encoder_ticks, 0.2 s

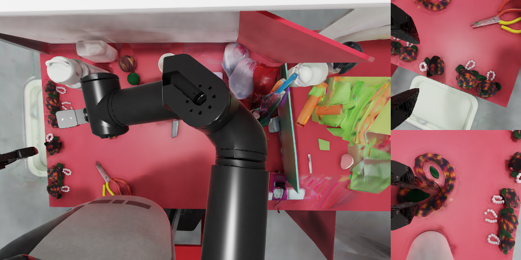R joints -79 -6 113 -97 -67 48 2, 279 125 49, -3 34 -94, 99 16 3, 24. L joints -38 113 -79 -137 -44 -25 -41, 147 375 146, -3 -5 -100, -33 94 -4, 78. Camera 296 -203 848, -10 4 -99, -1 -100 -4
1154,1978,3332,942,1290,2593,2067,24,1616,3331,1154,485,1546,1759,1583,78

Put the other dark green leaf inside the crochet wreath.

1188,2010,3349,1006,1316,2569,2082,0,1616,3331,1154,485,1546,1759,1583,78
